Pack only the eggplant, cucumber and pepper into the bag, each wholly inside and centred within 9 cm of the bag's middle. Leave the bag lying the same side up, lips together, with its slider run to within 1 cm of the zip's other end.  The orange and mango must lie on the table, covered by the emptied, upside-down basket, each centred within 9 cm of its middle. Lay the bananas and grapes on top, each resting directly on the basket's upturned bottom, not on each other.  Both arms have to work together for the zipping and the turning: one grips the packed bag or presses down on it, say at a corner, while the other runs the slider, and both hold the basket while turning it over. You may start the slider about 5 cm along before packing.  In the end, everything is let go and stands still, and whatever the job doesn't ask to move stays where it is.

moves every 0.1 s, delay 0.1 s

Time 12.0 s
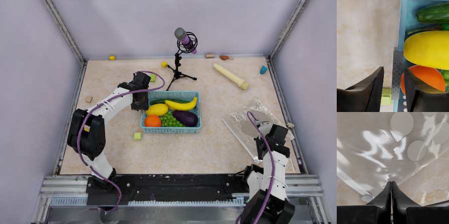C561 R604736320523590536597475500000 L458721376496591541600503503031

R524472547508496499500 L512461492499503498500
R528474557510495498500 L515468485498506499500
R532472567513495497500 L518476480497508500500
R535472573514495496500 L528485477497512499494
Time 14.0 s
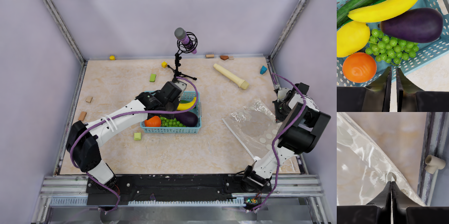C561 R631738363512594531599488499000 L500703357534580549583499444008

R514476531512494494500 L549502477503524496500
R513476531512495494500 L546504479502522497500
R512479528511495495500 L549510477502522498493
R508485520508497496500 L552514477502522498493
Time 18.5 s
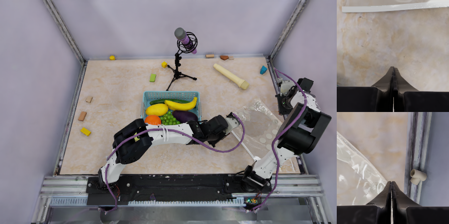C561 R635732371516590541598481502000 L553727339564571531544499410000

R532499492500500485500 L507507547500511499500
R536497493501499483500 L506510544500513500500
R537493497503499482500 L508510537499515501500
R530498501504499486500 L507512530499515501500
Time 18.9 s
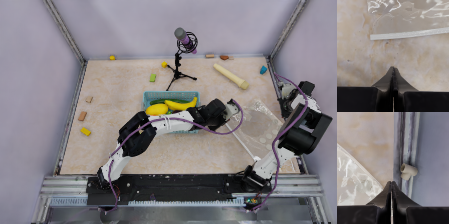C561 R641734367525588539596472502000 L557726358569567529538501407000

R523503503504499489500 L505516524498515502500
R517507505503499493500 L501520518497513503500
R513507505502499494500 L498520509496510504500
R511507504502499496500 L496523502496507504500
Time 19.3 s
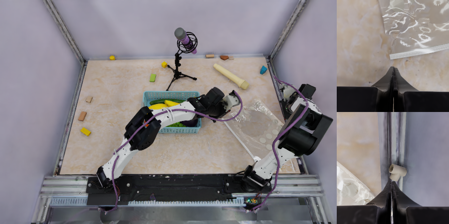C561 R645734367531586541594465502000 L560728368572565523528502404000

R510508503501499497500 L495523497496505504500
R508509501 L497523497496504503500
R508509502 L497523498496503503500
R507510501 L497521500497502502500
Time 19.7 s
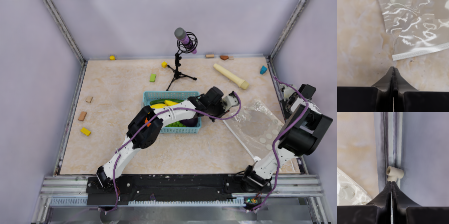C561 R646734367532585542593464502000 L560732367572567519525501403000

R507511501 L497518502497501502500
R506511500 L497514502
R506513500 L498510502
R506516500 L498508500
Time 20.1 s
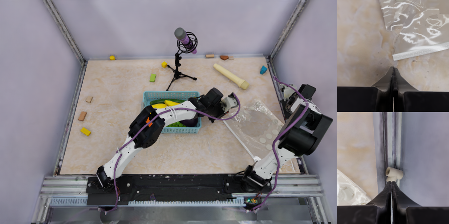C561 R646734368532584543593464502000 L560736368571568519525500403000

R506515500 L499506500
R506514501 L499506500
R507511501 L498506500
R507509501 L498507499
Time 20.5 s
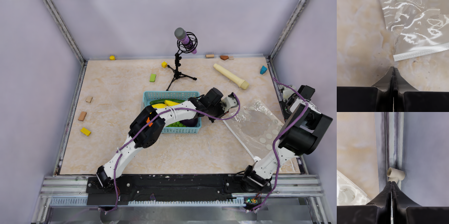C561 R646736367532585543593464502000 L560736368571568518525500403000

R506509501 L498506499
R506510500 L498504498
R505508500 L499502498
R504505500 L499501498
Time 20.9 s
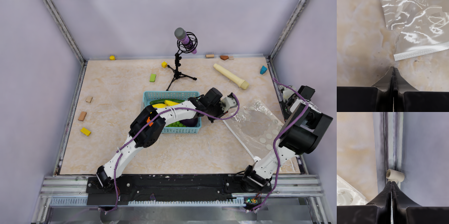C561 R647738367532585542593464502000 L559737368571568517524499403000

R502501501 L499501499
L499501499
L499501499
L499501499
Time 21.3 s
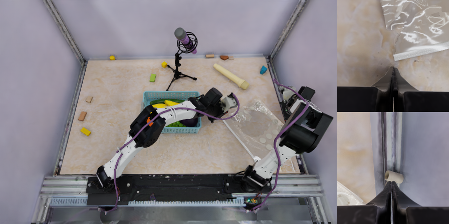C561 R648738368533584543593463502000 L560737368571568517524499403000

L499501499
L499501499
L499501499
hold
L499501499
L499501499
L499501499
L499501499
L499501499
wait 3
L499503499
L499505500
L499507500
L500507500
L501508501
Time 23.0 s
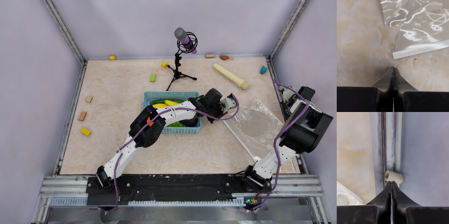C561 R648738368533584543593463502000 L559738368570569516524498403000

L502508502
L500500500500500500500
hold
hold
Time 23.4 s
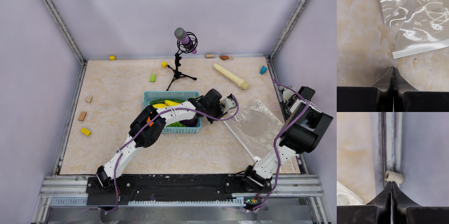C561 R647738367533585542593463502000 L559738368570569516524498403000

hold
R495500496 L502498500501500500500
R489500492 L503496501
R484500486500500503500 L503496501
R482496483501501504500 L502496502
R482488486504501504500 L502496503
R482486486505501504500 L502496503
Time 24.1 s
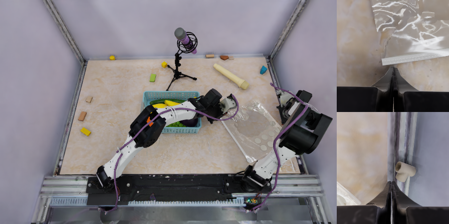C561 R643741362530587539594466504000 L559738368570569516524498403000

R484489491504501504500 L502496503
R482495490503500506500 L502496503
R484497490503501507500 L503496503
R483497489503501507500 L503496504
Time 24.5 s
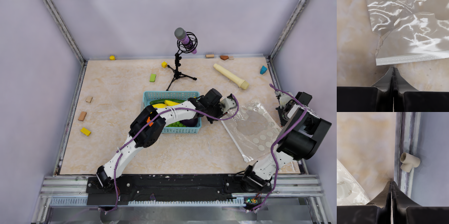C561 R640740359528587540595468504000 L559738368570569516524498403000

R486495491503501506500 L502498503
R488495492503502505500 L501501502
R490495492503502505500 L500502501
R490495491503502505500
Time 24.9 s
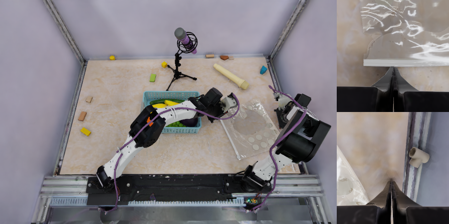C561 R637740357525588540596471504000 L559737368570569517525499403000

R489495491503502505500
R489495491503502505500
R490495493503502504500 L501498500
R493495495503502504500 L501498500
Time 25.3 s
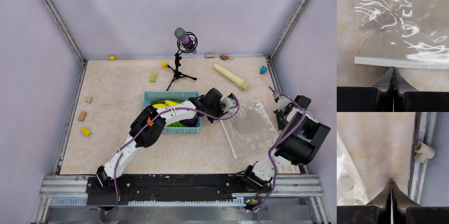C561 R635740354523589540596473504000 L559738368570569517525499403000

R495495497503502503500 L501498500
R496495498503502503500
R496495498503502503500
R496495499503502503500
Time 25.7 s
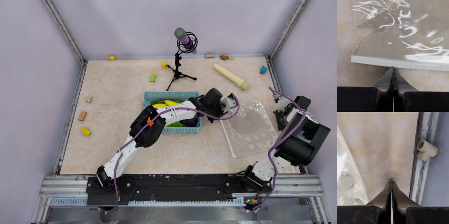C561 R634739354522589540596474504000 L559738368570569517525499403000

R497495499503501502500
R498497500
hold
hold
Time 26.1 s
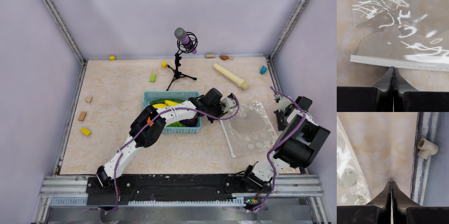C561 R633738354521588542597476502000 L559738368570569517525499403000

hold
hold
R501492500500500507500 L497489500
R502483500500500515500 L493479499
R500476501499500521500 L492473496505506500514
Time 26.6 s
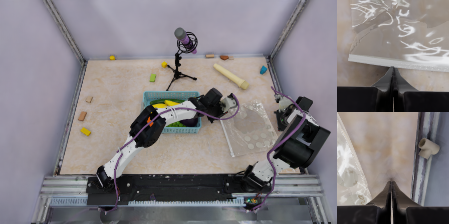C561 R633738352517590541598481501000 L559738368570569517525499403000

R499471507499499522500 L492469491510512502507
R474485508491497520500 L494469486518521505513
R451498506482496519500 L497471482524529508500
R435505505476496516500 L499478478529534511515
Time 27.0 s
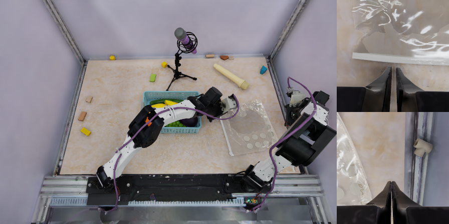C561 R632730355502592539600497500000 L558733369571569517512512401014

R431505507473496514500 L500485474531538513510
R437503504472499510500 L500487474532539514516
R443502502472501508500 L498486477533539514510
R450505499473502506500 L497484480533538513516
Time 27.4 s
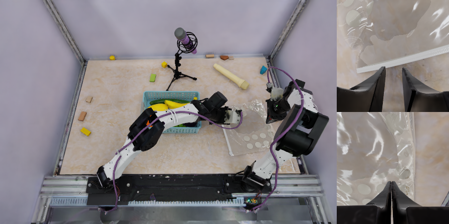C561 R610731360487597518599512506000 L561732362568572512474539412032

R455507498475502505500 L496483481534538513510
R472517493481502502500 L497483481534538513516
R487525491487502500500 L497484481534538513510
R498531490492501499500 L496493485525528510507
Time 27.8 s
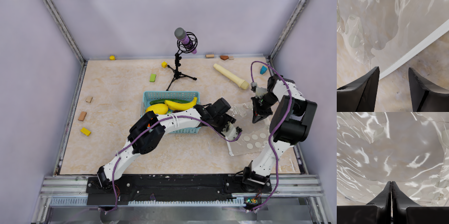C561 R598735360481598501598519503000 L562731357564576511441558443050

R502538489494501498500 L494501489515518507500
R503532492495500498500 L493500494508509504500
R504522496497499497500 L495495497504504501500
R504517496497499497500 L497490498503502500500
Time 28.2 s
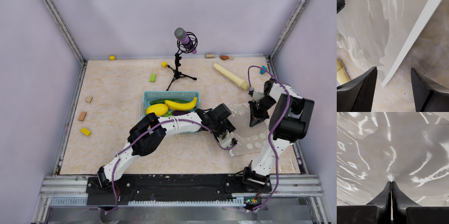C561 R597740358480598499598520501000 L561734355560579511430559460051

R504517496497499497500 L498489497
R504517496497499497500 L497489497
R504517496497499497500 L497489497
R504517496497498498500 L498489496
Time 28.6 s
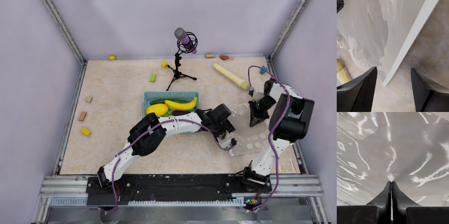C561 R597740358481598499598519501000 L561734355560579511430559461051

R504518496497498498500 L499489497
R504517496497498498500 L500492497
R504517496497498498500 L499499497
R504517496497498498500 L498505498
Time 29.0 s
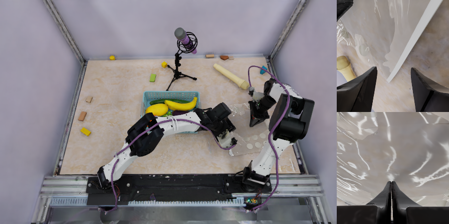C561 R597740358481598499598519501000 L561730355562577512431562462051

R504517496497498498500 L498507498
R504517496497498498500 L498506499
R504517496497498498500 L498505499
R504517496497498498500 L498505499
R504517496497498498500 L498505499
R504517496497498498500 L499505499
R504517496497498498500 L499504500
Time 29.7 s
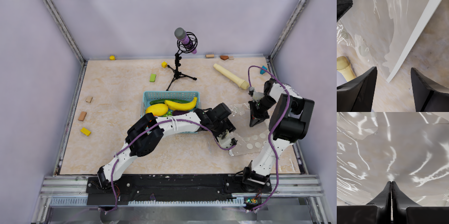C561 R597740358481598499598519501000 L561731354562578512431561462051

R504517496497498498500 L499504500
R504517496497498498500 L500503500
R504517496497498498500 L500503500
R504517496497498498500 L500503500
R504517496497498498500 L500503500
R504517496497498498500 L500503500
R504517496497498498500 L500502500
R504517496497498498500 L501509500
R504517496497498498500 L502515501
R504517496497498498500 L502522501
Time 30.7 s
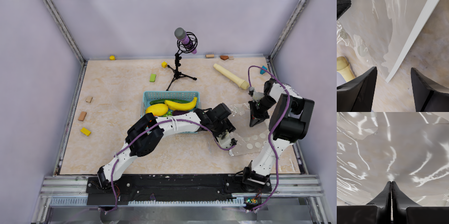C561 R597740358481598499598519501000 L560731354561578512430560461051

R504517496497498498500 L504526501
R504517496497498498500 L505523501
R504517496497498498500 L505516502
R504517496497498498500 L509507503
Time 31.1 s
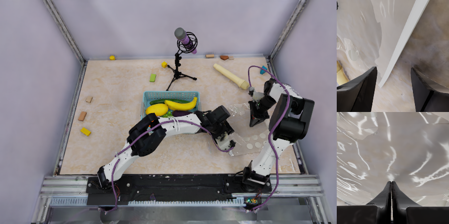C561 R597740358481598499598519501000 L560736354560579511429559461051

R504517496497498498500 L512505503
R504517496497498498500 L515506504
R504517496497498498500 L518505504
R504517496497498498500 L517505504
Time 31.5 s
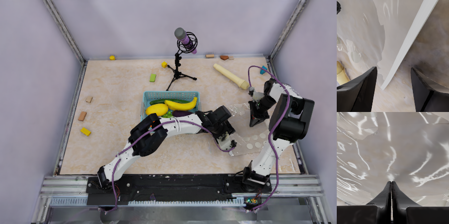C561 R597740358481598499598519501000 L563736355561578512430561462051

R504517496497498498500 L515506503
R504517496497498498500 L510506502
R504517496497498498500 L505506501
R504517496497498498500 L507502501
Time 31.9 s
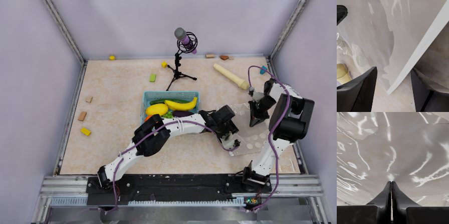C561 R597740358481598499598519501000 L566736355561578512430560462051

R504517496497498498500 L509498501
R504517496497498498500 L511493502499499498500
R504517496497498498500 L512489502500499496500
R504517496497498498500 L513484502500499494500
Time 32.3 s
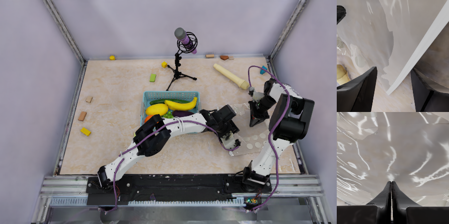C561 R597740358481598499598519501000 L566736355559580511429559462051

R504517496497498498500 L514479502500499493500
R504517496497498498500 L515472502501499491500
R504517496497498498500 L516466502501500489500
R504517496497498498500 L518461502502500488500
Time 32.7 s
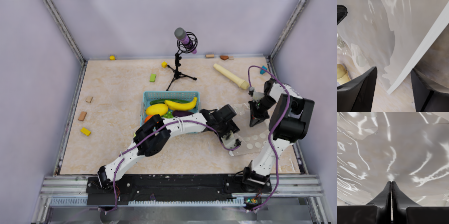C561 R597740358481598499598519501000 L566736355559580512429559461051

R504517496497498498500 L521455503502500486500
R504517496497498498500 L523451503503500484500
R504517496497498498500 L526447504503500482500
R504517496497498498500 L526447504503500482500
R504517496497498498500 L526447504503500482500
R504517496497498498500 L526448503503501482500
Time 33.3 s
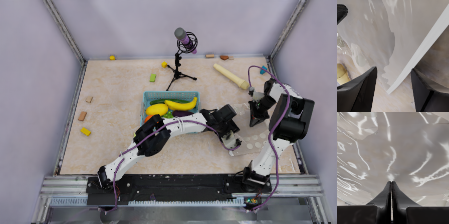C561 R597740358481598499598519501000 L566736355559580512429559460051

R504517496497498498500 L526448503504501482500
R504517496497498498500 L525448503504501483500
R504517496497498498500 L525448503504501483500
R504517496497498498500 L525450503504501483500
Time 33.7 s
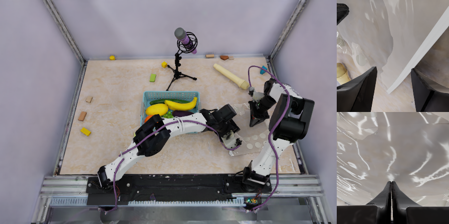C561 R597740358481598499598519501000 L566734355560579512431560459051

R504517496497498498500 L524456503504502484500
R504517496497498498500 L523466503504502487500
R504517496497498498500 L513483502502501493500
R504517496497498498500
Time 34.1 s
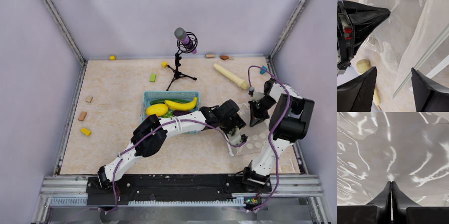C561 R597740358481598499598519501000 L575719356574566514441573465052

R504517496497498498500 L492513502498499504500
R504517496497498498500 L490515502498498505500
R504517496497498498500 L490515502498498505500
R504517496497498498500 L490515502498498505500
R504517496497498498500 L491514501498499505500
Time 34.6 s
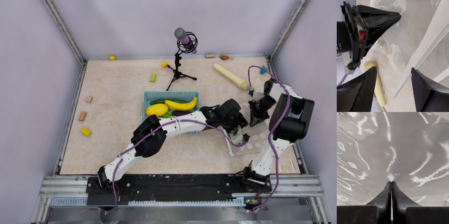C561 R597740358481598499598519501000 L575719356574566513442573465052

R504517496497498498500 L492513500499499505500
R504517496497498498500 L494509501499499504500
R504517496497498498500 L496507501
R504517496497498498500 L497505502
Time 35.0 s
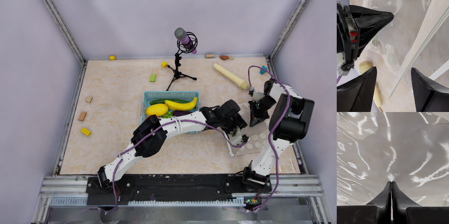C561 R597740358481598499598519501000 L574722355572568512439570464052

R504517496497498498500 L499503503
R504517496497498498500 L499502503
R504517496497498498500 L500502502
R504517496497498498500 L500502502
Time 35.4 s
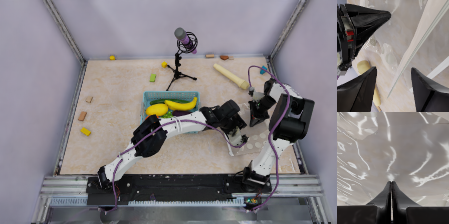C561 R597740358481598499598519501000 L573722355571569513439570463052

R504517496497498498500 L500502501
R504517496497498498500 L501502501
R504517496497498498500
R504517496497498498500
R504506498497498498500 L507505499506505499500
R504494500497498498500 L513507499512510498500
R504482502497498498500 L519505498517514497500
R505471505497498497500 L524502498520516496500
R520472508503499494500 L524499499516513497500
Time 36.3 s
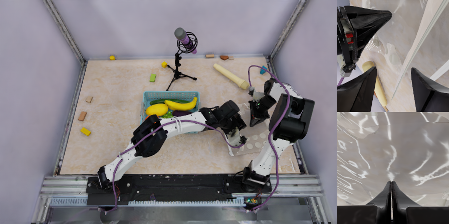C561 R597737359480598499598520501000 L575722356573566514438574475052

R534478507509499490500 L523499498511509498500
R537486503510499489500 L521498497507506498500
R546488505514498487500 L517495495505504498500
R548492507516496486500 L512497493503504499500
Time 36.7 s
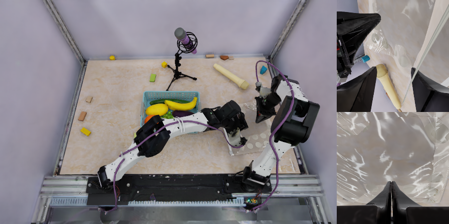C561 R606732361486599508599514498000 L579721358575564516438577483052

R543495508515495487500 L509500492503504500500
R546495510516496485500 L497491490502504500500
R548494513518496484500 L485484488502503500500
R545494513517496485500 L479479487502503500500
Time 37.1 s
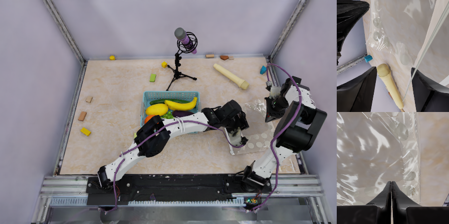C561 R617732361495597522600505499000 L577724357573566515436575483052

R545494513517496485500 L475459488503503497500
R544495515517495485500 L476439492505503492500
R536497515515495487500 L480440493505503492500
R526505514511495490500 L475457494504503496500
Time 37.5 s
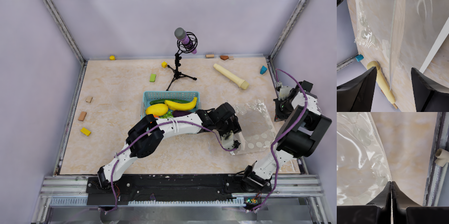C561 R628732362505593535600495498000 L567718353572568514434573483052

R516513514508495492500 L470476494502503501500
R509513512505495494500 L473493493501504504500
R506509510503496496500 L477506493500504506500
R506505510502496496500 L482512493500504506500
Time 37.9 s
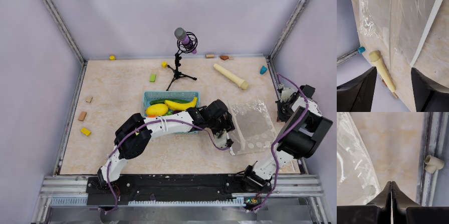C561 R631735363509591540600491498000 L559715353570570515432571484051

R505508508502496497500 L490524493499504506500
R504512507501496498500 L496528494499504506500
R503514505500496498500 L503519497500503503500
R503515505500497498500 L507525498500503503500
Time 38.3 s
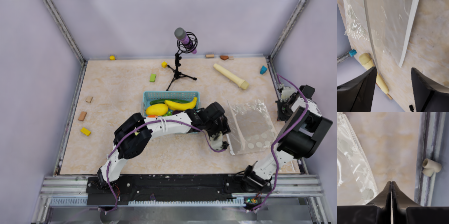C561 R632735364509590542600490499000 L556721352566574514428568483051

R503516504500497498500 L509530498500503503500
R503516504499497498500 L511529499500503503500
R503514504499497498500 L512519499501503501500
R503511505499497498500 L515510500502503499500
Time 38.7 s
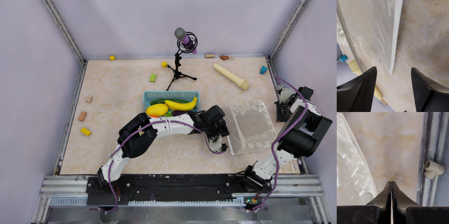C561 R632738364509590542600490499000 L556731352562578511424563482051

R503509504500497498500 L516504501503503497500
R503508504499497498500 L517502502503503497500
R502508503499497499500 L516505501503502497500
R502507503499497499500 L516507501503502498500
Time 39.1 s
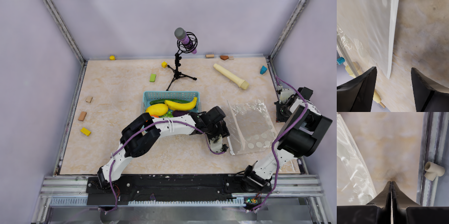C561 R632738364509590542599490499000 L557732352562578512425563482051

R502506503499497499500 L515507501503502498500
R502505503 L514505500503503498500
R502505503 L513501499502503497500
R502505503 L512499498502503497500
